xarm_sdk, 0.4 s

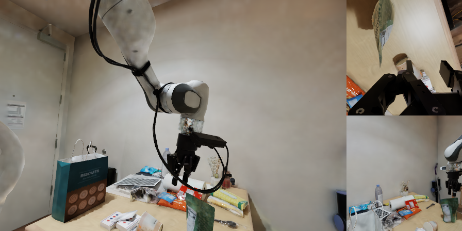R 442 -136 263, -4 17 -98, -87 48 12, 44. Camera -32 -297 450, 92 38 8, 38 -93 3
arm.set_servo_cartesian([442.0, -135.6, 263.4, 173.0, 7.1, -120.0])
arm.set_gripper_position(425)

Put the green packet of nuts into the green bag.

arm.set_servo_cartesian([470.7, -215.5, 236.1, 174.8, -0.2, -124.6])
arm.set_gripper_position(426)
